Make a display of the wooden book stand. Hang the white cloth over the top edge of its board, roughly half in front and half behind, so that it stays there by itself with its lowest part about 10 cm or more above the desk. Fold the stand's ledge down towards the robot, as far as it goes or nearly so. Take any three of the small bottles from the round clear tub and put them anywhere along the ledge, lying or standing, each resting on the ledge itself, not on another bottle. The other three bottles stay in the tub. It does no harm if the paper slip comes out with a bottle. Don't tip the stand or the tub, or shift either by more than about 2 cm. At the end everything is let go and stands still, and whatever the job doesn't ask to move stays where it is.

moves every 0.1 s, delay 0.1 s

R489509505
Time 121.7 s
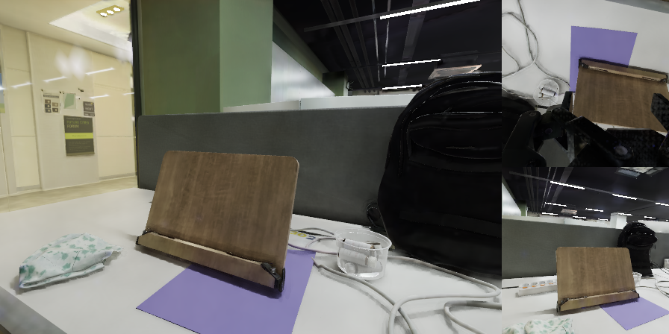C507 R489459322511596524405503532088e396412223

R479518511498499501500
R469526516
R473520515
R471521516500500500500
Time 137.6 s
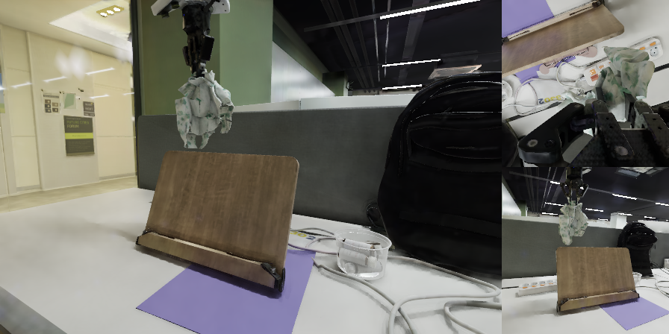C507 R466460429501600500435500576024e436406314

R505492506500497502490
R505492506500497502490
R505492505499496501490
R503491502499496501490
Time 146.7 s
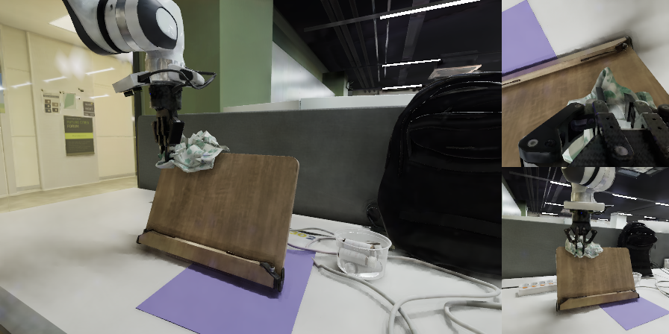C507 R452515403500600500433500575024e428397297

R503466504
R503459504
R504457505
R506457507
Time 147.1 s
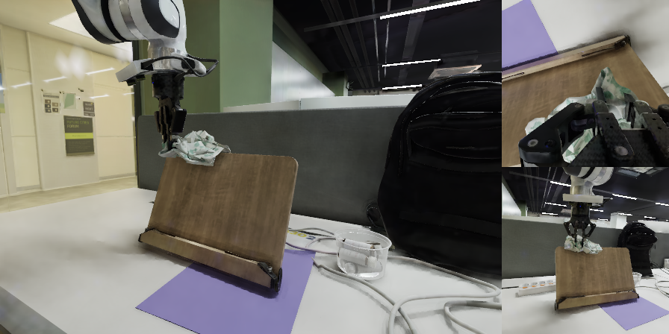C507 R454504407501600501434500575024e427397297

R507462507
R507466506497499502490
R509471509496499502490
R511475513496498502490
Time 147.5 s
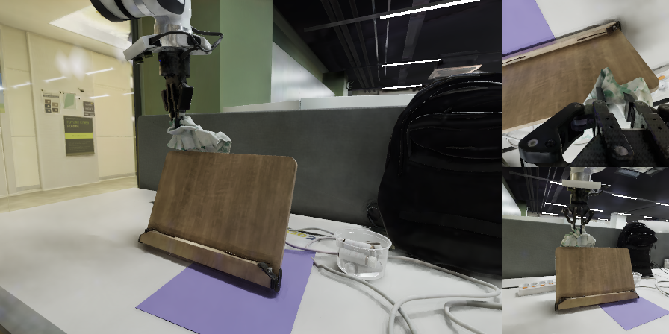C507 R457491412502600503435498576024e428397297

R514480518496498502490
R517483522496498502490
R518482522496498502490
R519480522496498502490
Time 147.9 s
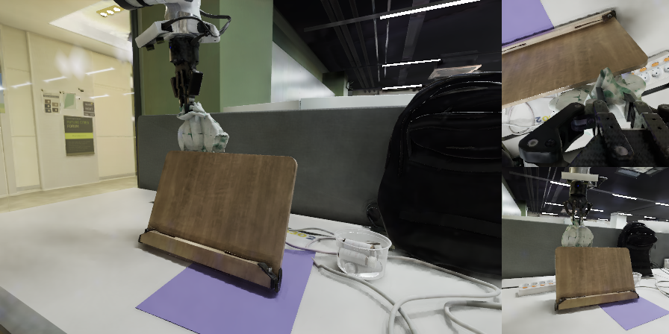C507 R461484419502600504435498576023e430399301

R518472515496498502490
R517465510496497502490
R515459503496497502490
R513455499496497502490
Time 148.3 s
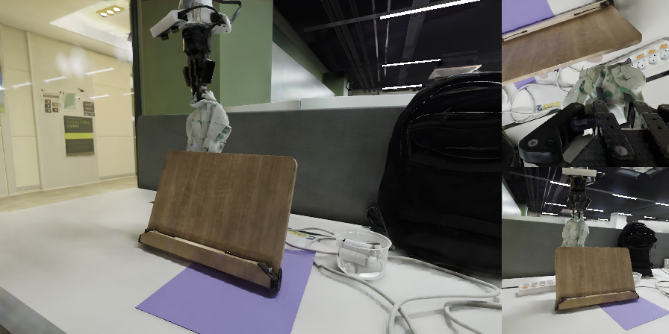C507 R468472425501600503435499576023e434402307

R513455497497498502490
R513455496497498502490
R509471496497498502490
R504487496497497502490
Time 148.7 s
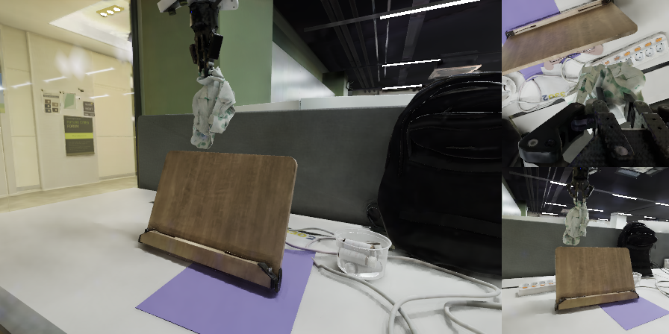C507 R473457425501600503435499576023e435404310

R500501497497497502490
R499507496496497502490
R498508494496497502490
R497506493496497501490
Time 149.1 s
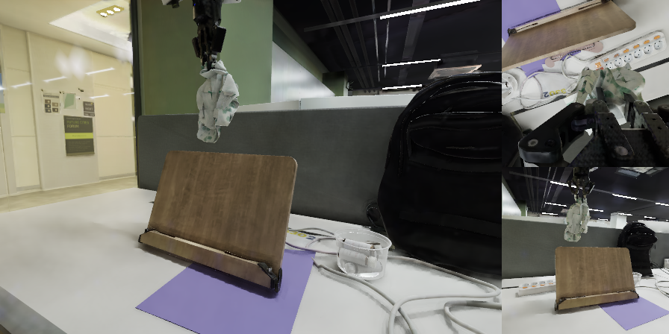C507 R473456426501600502435499576023e436405311

R497503494498498501490
R497501496
R498500497
R498500497
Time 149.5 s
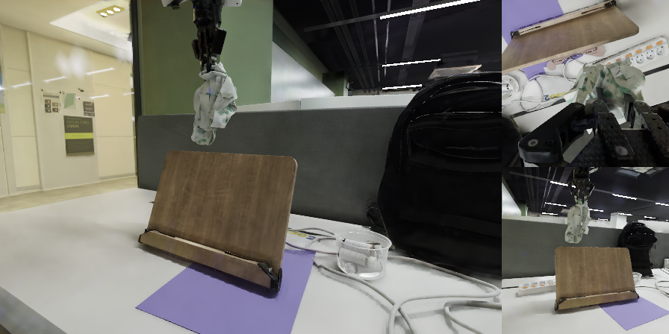C507 R473457425500600500433500575023e437405312

R498499498
R498499498
R499499498
R499499498
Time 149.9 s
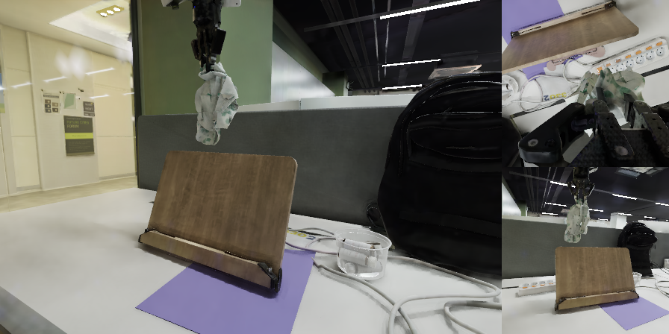C507 R473457425500600500433500574023e437405312

R500499498
R500500498
R500500498
R500500498
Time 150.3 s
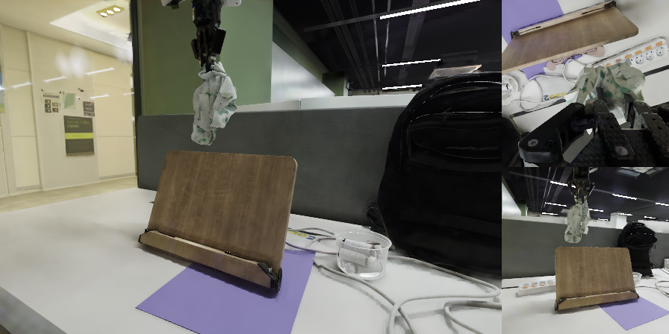C507 R473457425500600500433500574023e437405312

R500501498
R499501498
R499502498
hold
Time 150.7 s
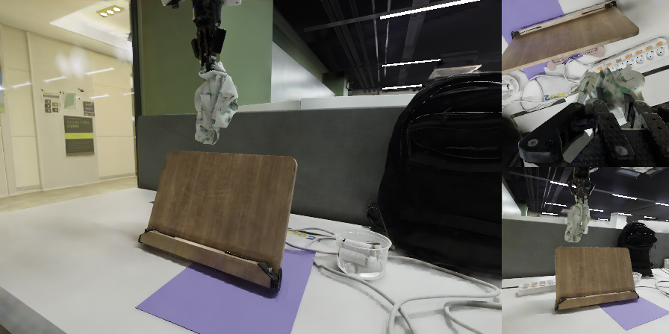C507 R473457424500600500433500574023e437405311

hold
hold
R499500502
R500499502
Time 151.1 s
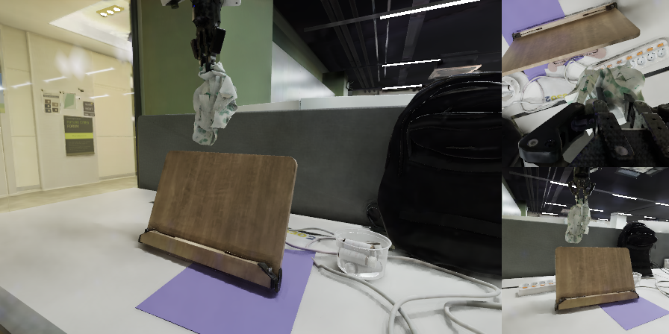C507 R473457424500600500433500574023e436405311

R500500502
R500500502
R500500502
R500500502
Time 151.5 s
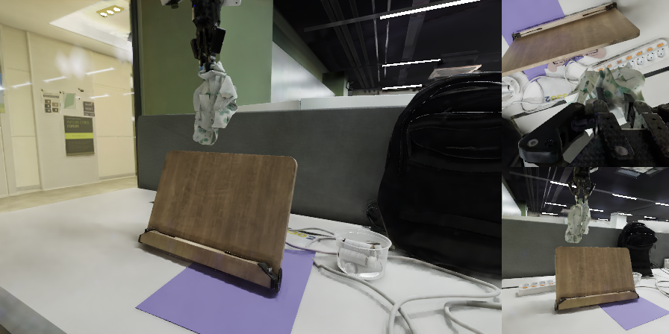C507 R473457424500600500433500574023e436405311

R500500502
hold
hold
hold
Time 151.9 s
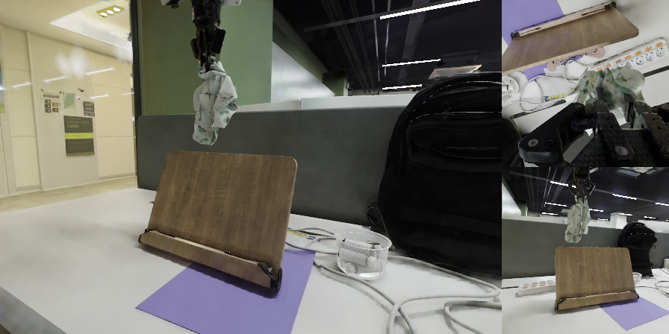C507 R473457424500600500433500574023e436405311

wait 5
R505500496500508500490
R510500491500516500490
R515499486500523500490
R517498483500527500490
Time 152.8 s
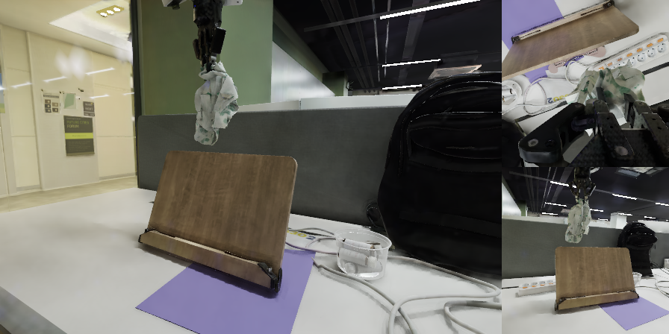C507 R474457423500600500440500580023e437404310

R517497481500528500490
R516497480500528500490
R515498480500528500490
R515498481500528500490
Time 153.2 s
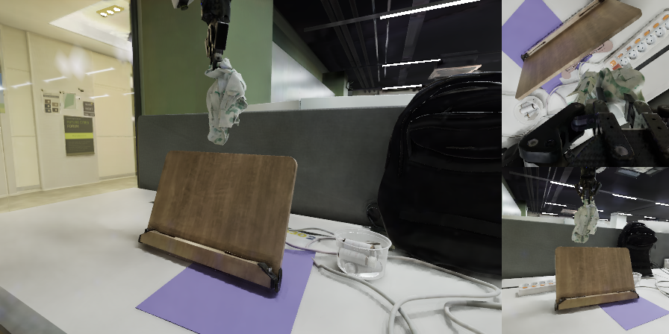C507 R480457418500600500467500594023e437403307

R515499481499529500490
R515499481499529500490
R514499482500529500490
R514498482500528500490
